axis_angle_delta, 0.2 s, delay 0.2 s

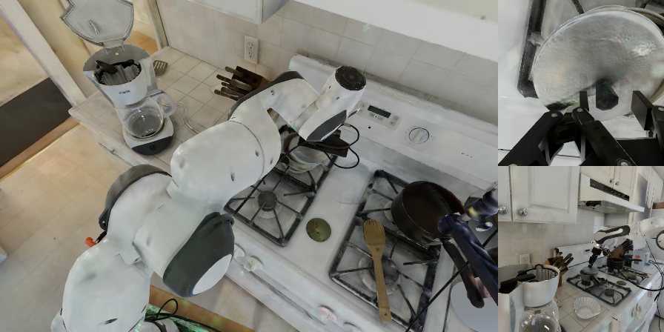R 714 -256 121, 27 10 -96, -10 99 7, 48. Camera 133 -242 779, 52 19 -83, 35 -94 0

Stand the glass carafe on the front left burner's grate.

position: -0.4 0.0 0.3; rotation: 0.30 -0.36 0.88 0.5
